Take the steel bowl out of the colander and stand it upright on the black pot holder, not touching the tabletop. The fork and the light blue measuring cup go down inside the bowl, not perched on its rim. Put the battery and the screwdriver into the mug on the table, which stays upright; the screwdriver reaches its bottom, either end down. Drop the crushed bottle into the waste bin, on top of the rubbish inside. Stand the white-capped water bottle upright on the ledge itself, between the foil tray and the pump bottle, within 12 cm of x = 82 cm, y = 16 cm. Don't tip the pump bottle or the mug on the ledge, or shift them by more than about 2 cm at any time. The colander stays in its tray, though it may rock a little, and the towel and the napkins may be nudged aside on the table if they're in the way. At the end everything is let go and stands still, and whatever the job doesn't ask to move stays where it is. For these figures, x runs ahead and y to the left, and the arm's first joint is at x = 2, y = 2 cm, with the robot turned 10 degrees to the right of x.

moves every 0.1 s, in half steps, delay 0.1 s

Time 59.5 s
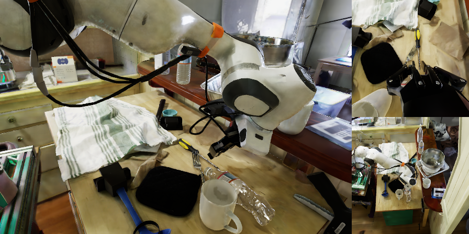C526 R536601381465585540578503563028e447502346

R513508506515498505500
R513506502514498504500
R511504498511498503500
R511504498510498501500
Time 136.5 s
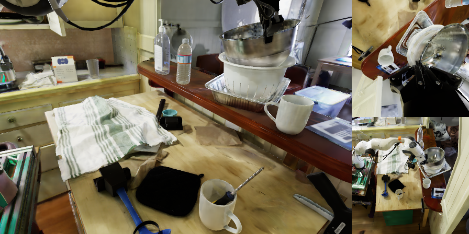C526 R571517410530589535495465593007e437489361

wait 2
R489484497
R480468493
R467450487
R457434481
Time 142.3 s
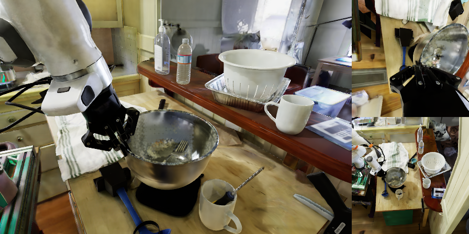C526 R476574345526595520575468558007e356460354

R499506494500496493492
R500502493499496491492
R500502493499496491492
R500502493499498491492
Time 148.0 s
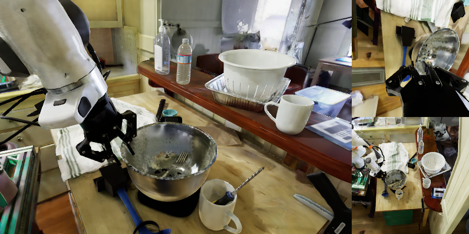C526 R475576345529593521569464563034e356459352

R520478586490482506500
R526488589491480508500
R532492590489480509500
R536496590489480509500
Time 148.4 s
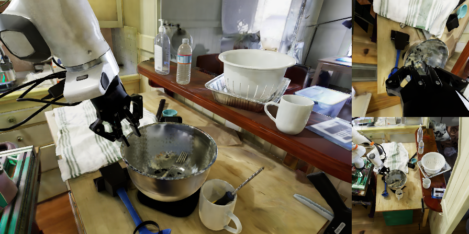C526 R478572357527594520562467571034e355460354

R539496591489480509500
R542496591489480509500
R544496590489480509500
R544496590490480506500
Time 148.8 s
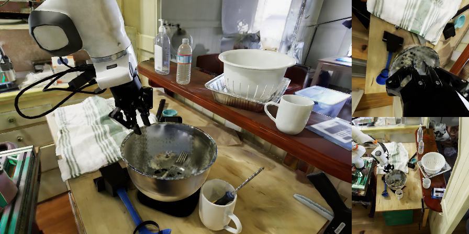C526 R483572371523596519554472580034e362459355

R542498591490480506500
R540500592488480507500
R538502593488480507500
R533506596488480507500
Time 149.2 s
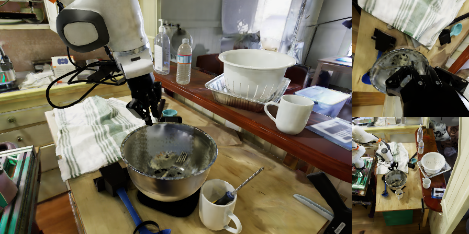C526 R489573384520597517544476587034e371458356

R529510597489480509500
R523516595489480509500
R518518594488480507500
R513522594488480507500
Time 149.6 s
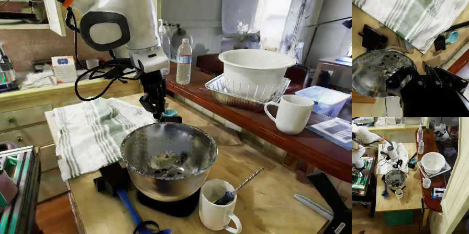C526 R492575398517598515533480592034e381458357

R511526593488480507500
R505530592488480507500
R501532590487480505500
R499534589487482505500
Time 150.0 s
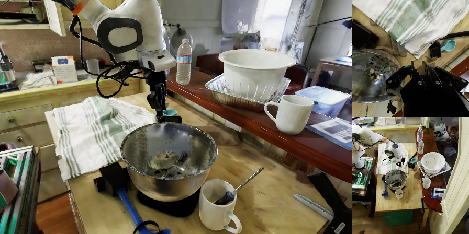C526 R493580411513598512522485597034e390460359

R499536589489482504500
R499536589489482504500
R499536589489482504500
R499536589488482503500
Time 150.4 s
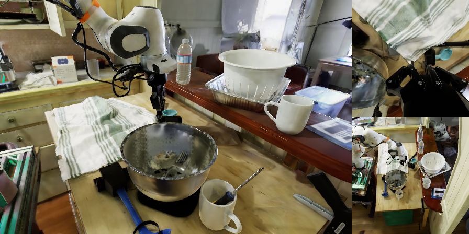C526 R491587424510599509510490599034e399462362

R499534586488482503500
R501522562490488503500
R504518554490490503500
R506514545489492502500
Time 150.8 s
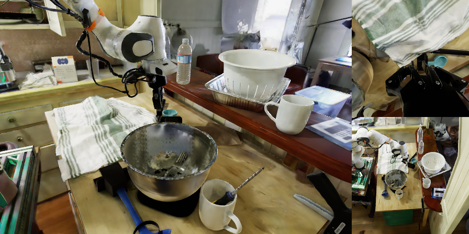C526 R490593436508599507500493600034e408466365

R505512544488492500500
R502508538489494502500
R503506533491496501500
R505502525491498501500
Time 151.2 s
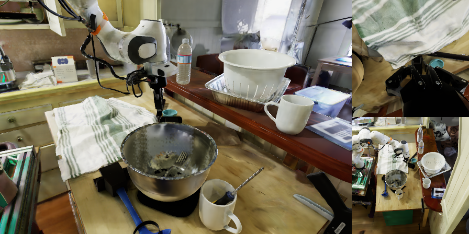C526 R489596443507600506494495600034e413469367

R507500519490498499500
R506498518490498499500
R506498518490500499500
R505496516492500498500
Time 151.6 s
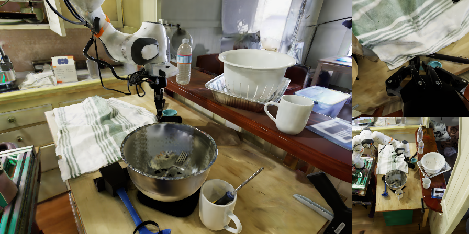C526 R489598446506600505491496599034e415471369

R506496515492500498500
R507494508492502498500
R508492502492502498500
R508490498492504498500
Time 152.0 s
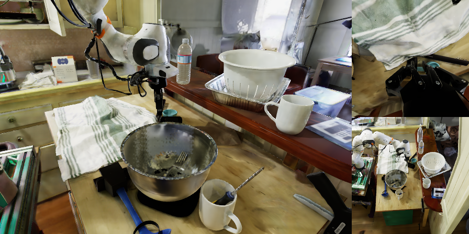C526 R488599449505600505489496599034e417472370

R509488495492504498500
R507488496492504498500
R507486496494504497500
R505488497494504497500
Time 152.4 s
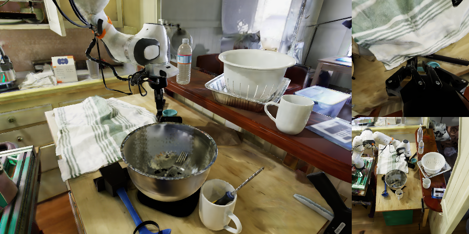C526 R489599449505600503489497599034e417473371

R503492498
R501496497
hold
hold
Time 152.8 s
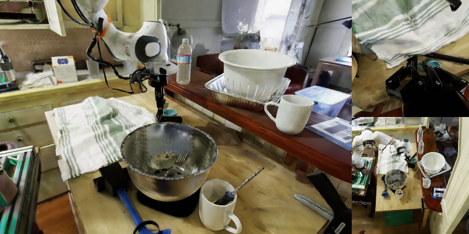C526 R490598449507600501491500600034e417473371

hold
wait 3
R499516498500498500494
R500534500500498500494
R500548500
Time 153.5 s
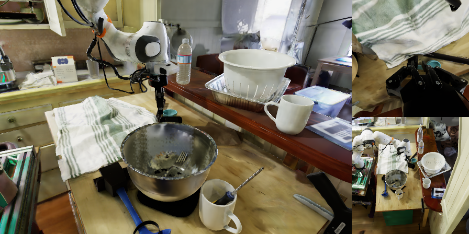C526 R490598448507600500491500600029e417473371

R502558503
R504558507
R507554512506500499500
R508550514508500498500
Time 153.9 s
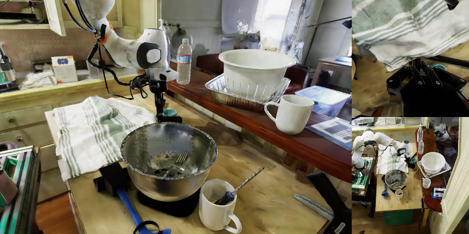C526 R489605447506600498490503599028e420475372

R509546516508500498500
R508534514506500499500
R506522515505500497500
R506512515505500497500
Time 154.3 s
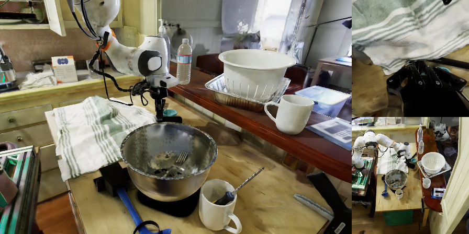C526 R489610447505600498490502599028e422478373

R507506517505500497500
R507506517506502499500
R508506514506502499500
R507508512506500499472
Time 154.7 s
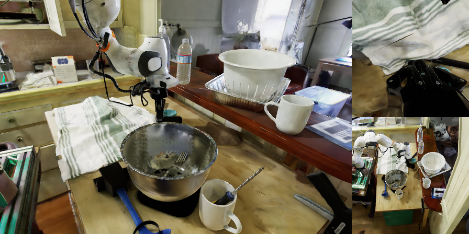C526 R490611447506600499490502599028e423478374

R504508507504500500472
R502506503502500499475
R499502503502500499484
R496504498500500500487
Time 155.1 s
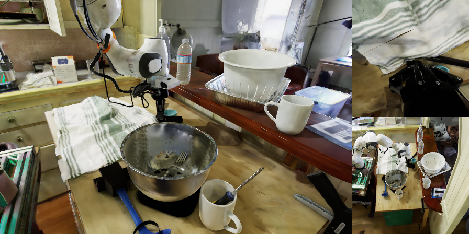C526 R491611449507600501490499600012e423478374

R495506496498500501488
R503492498498500501488
R512478500
R513454495
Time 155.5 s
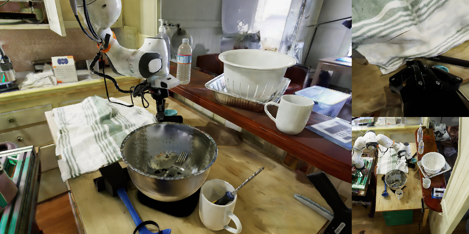C526 R491611449508600502490499600011e423478374

R509432488
R497418471
R486404460
R479402452
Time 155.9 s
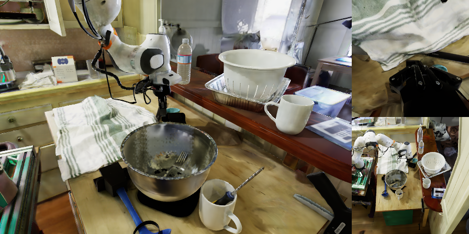C526 R494606449508600502492499600010e422477373

R469410446498496504490
R468432454498496504490
R469452463498496504490
R472468472498494504490
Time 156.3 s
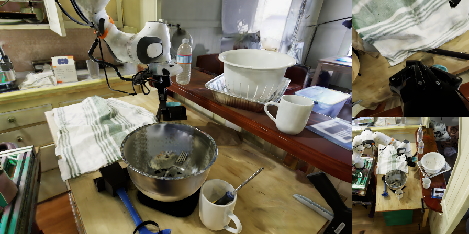C526 R493597445509600502493499600010e417473370

R476476479499494505490
R478476483499496505490
R481474483500496504490
R485474486
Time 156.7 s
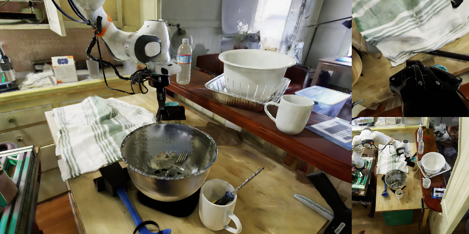C526 R492596444507600501492499600010e415471369

R488480488
R492488491
R496498498
hold
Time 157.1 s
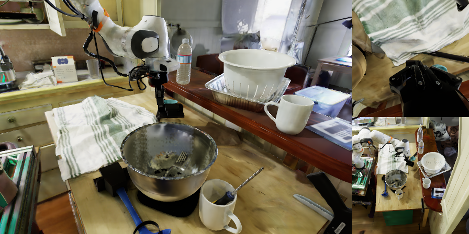C526 R490593442507600501490500600010e412469368

R502506503
R505504504
R505504504
R505504504
R506504506
R506504506
R506504506
R506504506
R506504506
R506502506
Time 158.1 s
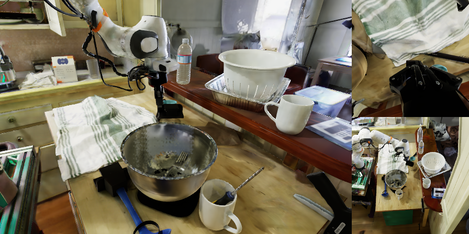C526 R489593441507600501490500600010e412469368

R506500506
R505500504
hold
hold
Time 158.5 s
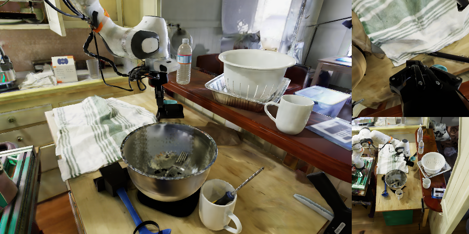C526 R490594442506600501490499600010e413469368

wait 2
R502484483499494498490
R504470467499488498490
R508452447497482499490
R507436429497478499490
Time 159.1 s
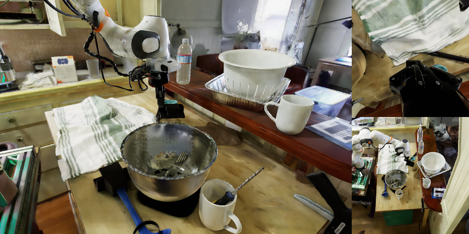C526 R491593441507600502488499599010e412469367

R500426417496476500490
R489422409496474500490
R481422409494474501490
R479424408494472501490
